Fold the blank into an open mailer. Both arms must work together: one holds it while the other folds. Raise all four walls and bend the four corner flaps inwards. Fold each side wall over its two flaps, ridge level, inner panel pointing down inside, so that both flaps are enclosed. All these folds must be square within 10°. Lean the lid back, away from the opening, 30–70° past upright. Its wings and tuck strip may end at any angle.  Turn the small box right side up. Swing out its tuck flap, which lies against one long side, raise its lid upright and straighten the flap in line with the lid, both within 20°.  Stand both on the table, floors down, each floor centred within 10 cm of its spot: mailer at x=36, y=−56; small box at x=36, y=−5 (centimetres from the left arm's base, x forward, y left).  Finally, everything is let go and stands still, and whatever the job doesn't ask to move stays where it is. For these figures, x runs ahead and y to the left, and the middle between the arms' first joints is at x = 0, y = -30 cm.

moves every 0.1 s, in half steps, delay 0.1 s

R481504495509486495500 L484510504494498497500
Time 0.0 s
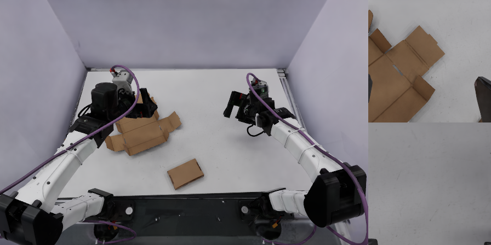C559 R553678366485571569595530489089 L463655362542544579590467471088

R462506489517472493500 L467520511487496493500
R446508485525460491492 L456528515481496490493
R434492489534452490492 L453534515478498489493
R429478496541450491490 L460528511479500487490
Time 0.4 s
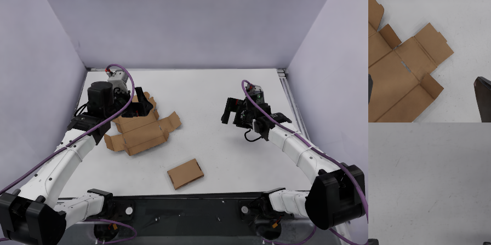C559 R548684362480571568597526502082 L456660364538550578591464479083

R428472501545450491500 L465520511480502484495
R427476500545448491493 L466514512481502483492
R427476500545448491500 L464516513481502483495
R427476500544448492493 L465520511481502483492
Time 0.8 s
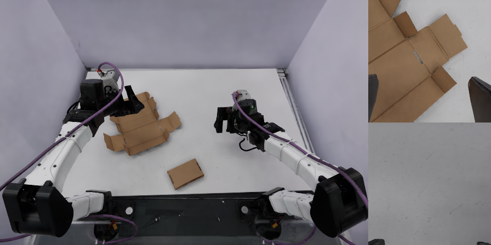C559 R539685359466563570594518528075 L448665367539556573589456486074

R427472500546448493500 L464520509480502484495
R425472496544448494493 L465518511481504486493
R424474494544446494500 L463518512482504485500
R423476493544446494493 L464520509482504485493
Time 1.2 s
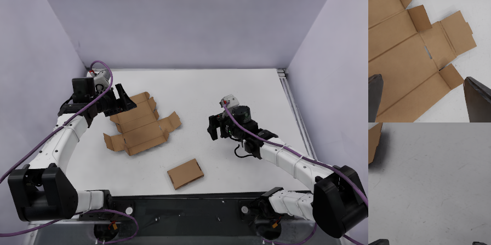C559 R530686357453555569585508552067 L441669370540561568586449495067

R421478494544446492500 L463522507481504486495
R422486491541446491493 L464522509481504486492
R422488491541446491500 L462520510482504485495
R424490487542446493493 L463522507482504485493
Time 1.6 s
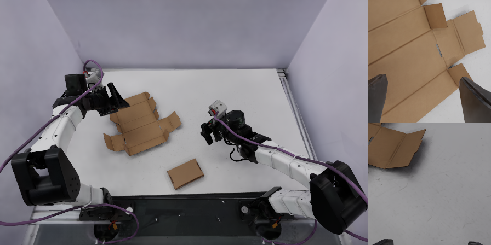C559 R520687355439548563570495572060 L433674373542565563583444503058

R423490486542446493500 L462522505480504484500
R422488484540446494493 L463522507480504484493
R420486483540444494500 L463522507480504484495
R421486482540444494493 L463524504480504484492
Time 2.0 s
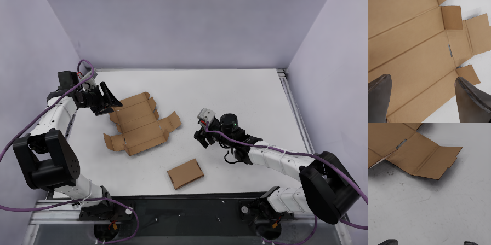C559 R511689352427544553550481584052 L425678376544570557580441511051

R421484482541444495500 L464524502480502484495
R418478484543444494493 L464522502480502481493
R416472485544444496500 L464522502480502481495
R413466487545444498493 L463522503480502481492
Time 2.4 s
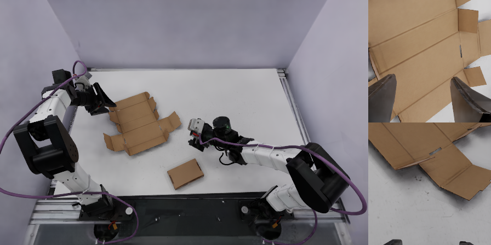C559 R503694347419545539526468591045 L417683378546573551576438520043

R412462490544444501500 L464522502478502480495
R411466488543444499493 L466522501478502480493
R413470487541442500500 L466522501478500480495
R414472481540442498493 L469524497478500480493
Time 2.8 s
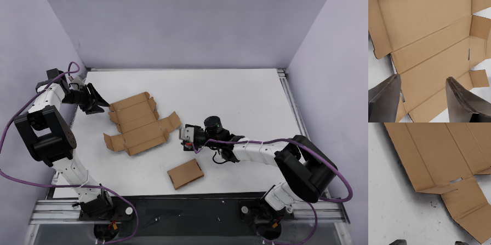C559 R493693345413543525502453588038 L409688382548575545573437528035

R418480477539442496500 L470524496479500479500
R421486473536442494493 L483534491483502482500
R423492472535442492500 L497542486489502484500
R430504477525456495500 L509538483492504486500
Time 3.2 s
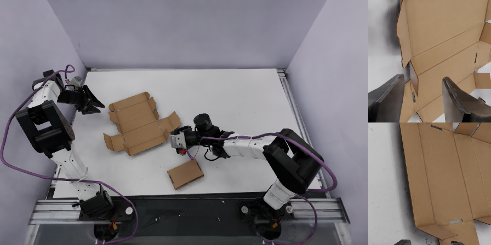C559 R484693344411543512482442579032 L403694383550577540570437534032

R441512480517470497500 L513528486498504488500
R452518483509480500500 L510522492500504488500
R457512489506486503500 L510520492500502488500
R460498497506490506500 L509516495501502490500
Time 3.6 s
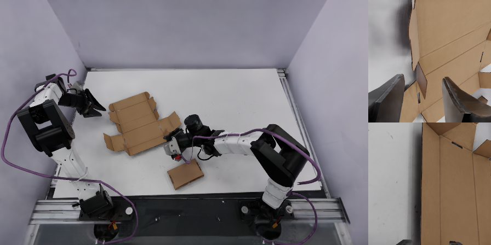C559 R477699341412548502468439572030 L403698382551577538569437535032

R459488500508492510500 L508514493501502490500
R458482503509494511500 L508512493501502490500
R458480503509494511500 L508512493499502489500
R459482505508496510500 L508514493499502489500
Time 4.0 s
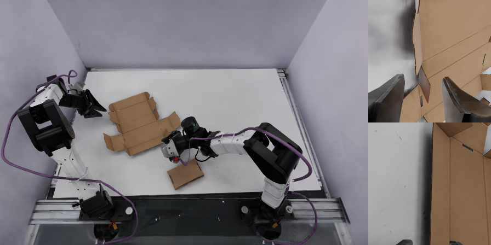C559 R475702340412548500467439572030 L403699382551577538569437535032

R460482506508496510500 L507514492499502489500
R465478508508496510500 L508510493499502489500
R473478508508498510500 L508506493501502490500
R475474509507498508500 L508504493501502490500
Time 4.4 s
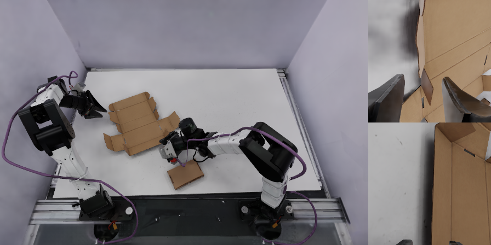C559 R473703340412548499466438571030 L403701382552577537569437536032

R475474509507498508500 L508504493501502490500
R476476506507498508500 L509504491501502490500
R479476507507498508500 L509504491499502489500
R481480506506498506500 L509502491500502491500
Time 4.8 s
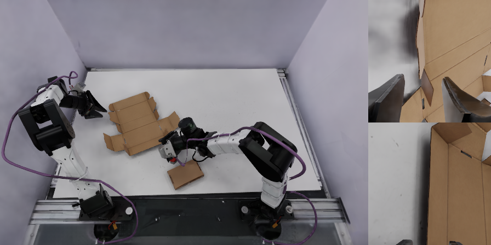C559 R472701340411546500467437570030 L404701382553576538568435535032

R486486503505498504500 L506500494499502494500
R492492502 L506498494
L504498495
L503500496
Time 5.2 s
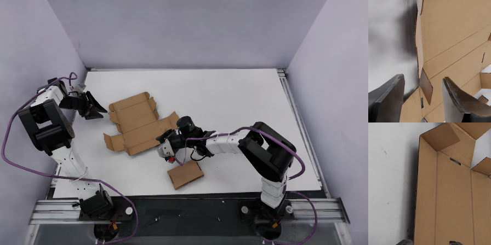C559 R470699341410544500468435569030 L404701382555574538567434534032

hold
hold
hold
L499498503
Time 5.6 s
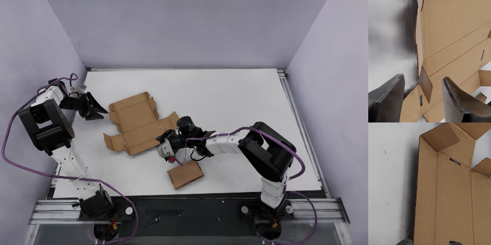C559 R470699341410544500468435569030 L405701381556575536566433535032

R502504499 L497498504
L497498504
L497498504
L497498504
L497498504
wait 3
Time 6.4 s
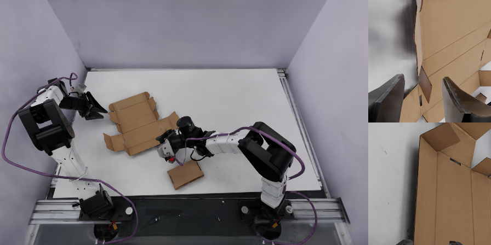C559 R470699341410544500468435569030 L404701381556574537566433535032

hold
R499516503 L504510503502500499500
R497530506 L509520504505500497500
R493544508 L515532506506500494500
R492546511 L521540504507500492500
R492538514 L527538508506498490500
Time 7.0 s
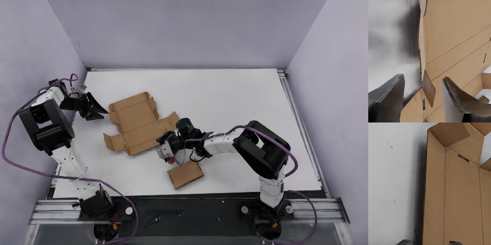C559 R469706341411546499467436569030 L405704381556574538566433534032

R490530519 L527534512505498493500
R492514518503502505500 L523524512503498494500
R489498525503502505500 L528520514503500494500
R487492530 L532522512502500495500
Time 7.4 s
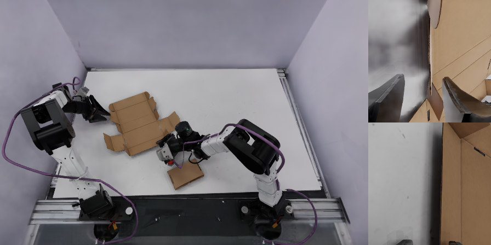C559 R468711342411545499467435569030 L406708383556573540565432533032

R488494532 L532522508502500495500
R491494528 L531522506
R496498525 L528520505
R498498524 L526520506
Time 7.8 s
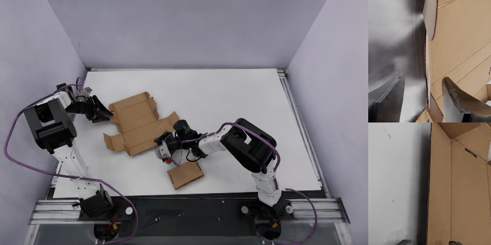C559 R466710345410544500468434568030 L408710384556572540565431532032

R495500524 L526520506499498494500
R498500517 L524516502499500494500
R501500511 L521512500497500495500
R502498508496498497470 L518508499497500495469
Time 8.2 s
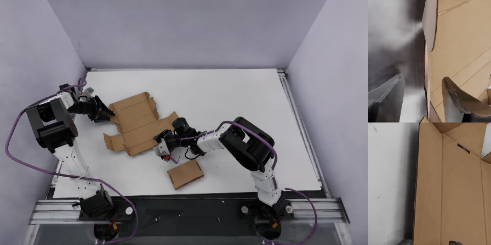C559 R465710347410544501469434568030 L410712385556572541565431532032

R500496509496498497470 L515506498497500495469
R500496509497498499481 L515506498499500494480
R509510500491500496500 L511510496
R509508500491500496500 L511510496
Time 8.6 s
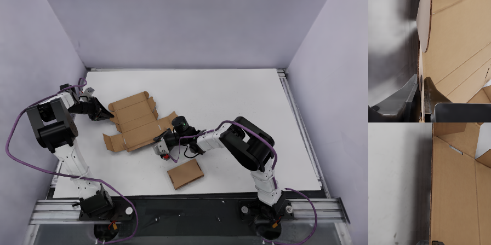C559 R464709349410543502469432566002 L410711385557571541564430532001

R509508500492500498500 L511510496
R507508501492500498499 L510508494
R506506499494498497499 L509508495
R505506497494500497499 L508508493
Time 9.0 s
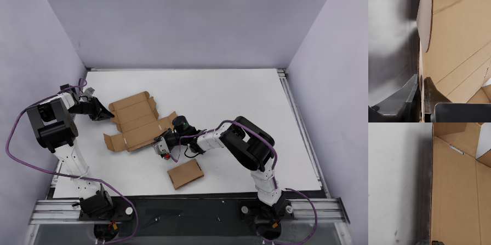C559 R464709349410543501469433567002 L411712385558570542563429531001

R503506496494500497499 L505508493
R503506496 L505508493
R503506496 L505506493
R503506496 L505508493
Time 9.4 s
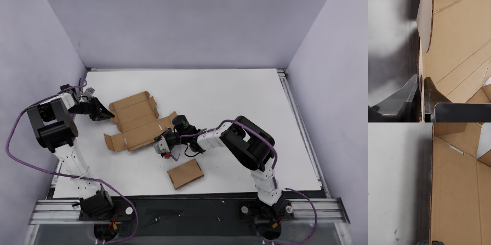C559 R465709349410544501468434568002 L411712385558570542563429531001

R503506496 L505508493
R503506496 L505508493
R502502499484500493499 L506492490503500505499
R499496503472500486499 L507478487513500511499
R498494505460500481499 L509466483522500515499
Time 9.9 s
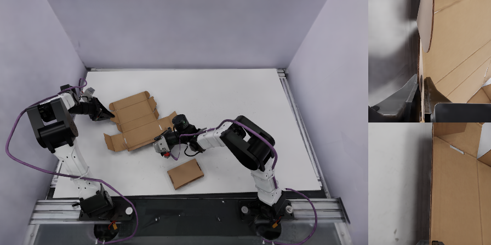C559 R465709350411545498467438571002 L411712385557569544564429529001

R498494505456500479499 L509456483528500517499
R496494509458500478499 L509448483530500517499
R494494515459500479499 L510442485530502517499
R494494517459500479499 L514438483532502516499
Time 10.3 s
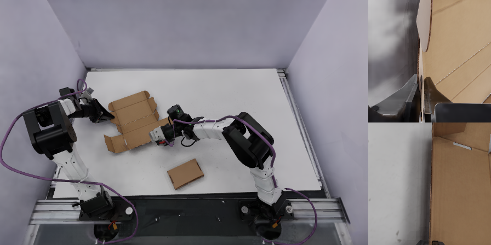C559 R464708350416553487461459583002 L412710383551568552569431522001

R495494519462502480499 L515432482535502513499
R496494521462502480499 L519430480537504514499
R495494524464502481499 L521430479536504512499
R492494527464502481499 L521434477536506512499
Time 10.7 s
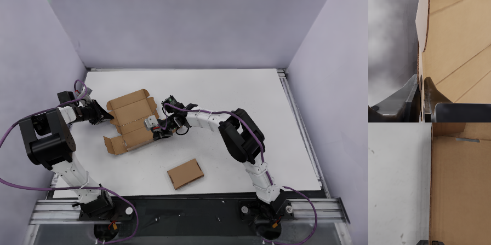C559 R463707351424558470457490590002 L413704379544563564576436511001

R493494529467502482499 L523440476536506512499
R512494518481506490499 L542452481526510506499
R535494510495510496499 L562460488516514500499
R560496501505514502499 L587468495507518496499
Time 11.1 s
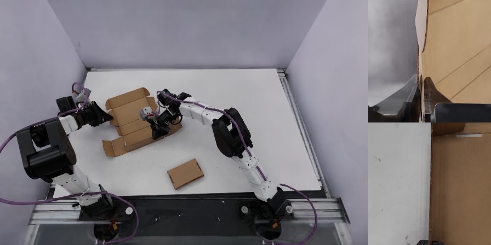C559 R464707351428557461458510590002 L416700377540557572581441501001

R575494495510518501499 L603474495503522494499
R553494500510516501499 L577472494503516494499
R549494505513516502498 L573470496504514495499
R550496507515518503498 L574468498505514497499
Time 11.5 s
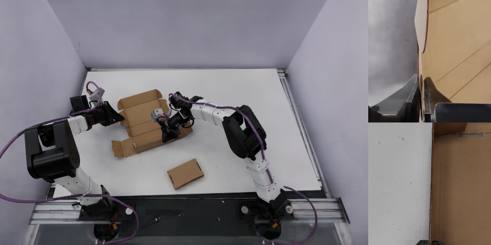C559 R475706348426557464464513593002 L428701376547557567580440495001

R551498506515518503499 L577468498505514497499
R563494502514520501499 L590466498506516494499
R562494504514520501499 L590466500506516494499
R560496505517520502499 L587466500506514494499
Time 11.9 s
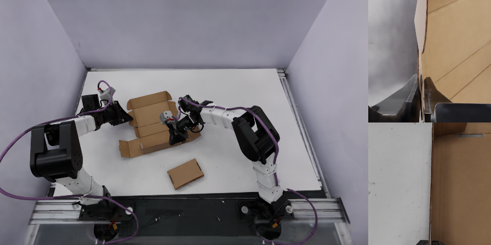C559 R483706345424557468470513595002 L439701376551558563580441490001

R565496502517520502499 L594464500506516494499
R566496504517520502499 L594464500506516494499
R563496506519520501499 L590466500505516493499
R566496507519520501499 L593466503505516493499
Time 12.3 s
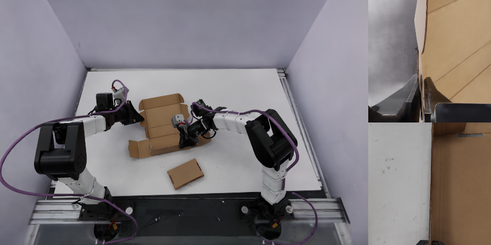C559 R496706340422557475479514597002 L454701375556558558579441482001

R566496507519520501499 L594466505505516493499
R560496510519520501498 L587468509505516493499
R563496511521520500498 L590470509505516493499
R561496512521520500498 L587472509505516493499
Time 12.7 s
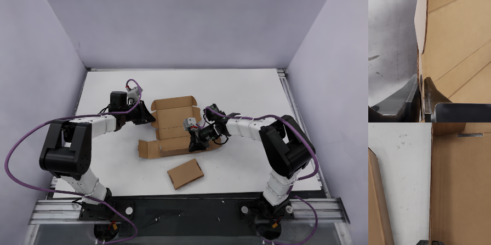C559 R505706337420557480486515598002 L466700374561558554577441476001

R549496514521516500498 L571472508503512494499
R546494518521516500498 L567472509503510494499
R540496519521514500498 L559470511503508494499
R537496521522512499499 L553472509502508492499
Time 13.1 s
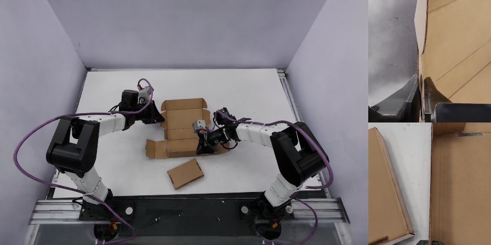C559 R513706334419557486493515599002 L477700374564558550575441471001

R524498523522510499499 L538468502508506493499
R513500527522506499499 L521462493512502493499
R507500528522504499499 L512462493512502493499
R505500529522504499499 L511460487514502492499
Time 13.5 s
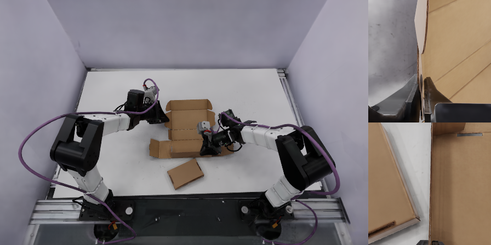C559 R516706333419558488496515599002 L480700374565557551575442468001

R505502529522504499499 L511458483512502493499
R505502529522504499499 L512456477514502492499
R505502529522504499499 L512458480510504492499
R503502530521504500499 L513460479510504492499
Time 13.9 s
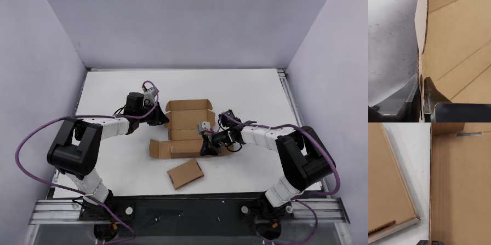C559 R516706333419558488495514599002 L480699373564554554576444466001

R501498531519504501499 L512462477510504492499
R500496530516504500499 L513464474510504492499
R500496530516504500499 L512466477508506493499
R500496530514504501499 L513470482503506494499
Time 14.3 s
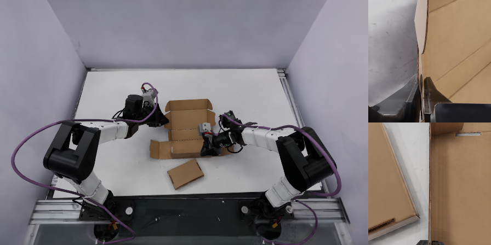C559 R516707333419558489495512599002 L480697371564551557576446463001

R499494528514504501499 L514474483501506493499
R499494528514504501499 L514476483499506494499
R499494528514504501499 L514476483499506494499
R499494528513504499499 L514476483499506494499
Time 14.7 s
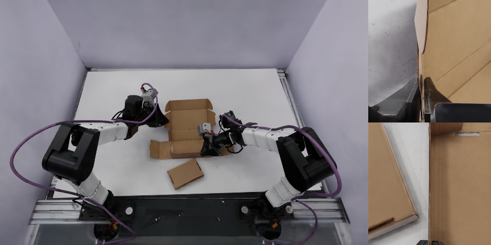C559 R516707333419558490496512599002 L480697371564550558576446463001

R499494528512504500499 L512478484499506494499
R498494526512502500499 L511484487497506495499
R496494525512502500499 L509490491497504495499
R497494523512502500499 L507492492497504495499
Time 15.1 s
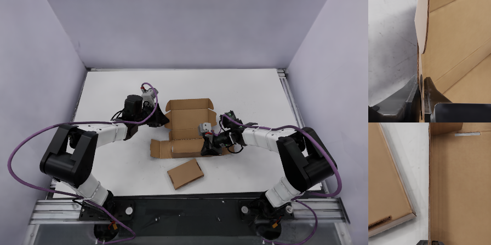C559 R517707334419558491496511599002 L481695370565549558575446462001

R496494521510502501499 L507494492497504495499
R495492519510502501499 L507498492495504496499
R495492516508500502499 L505500493495504496499
R494492515508500502499 L504502495
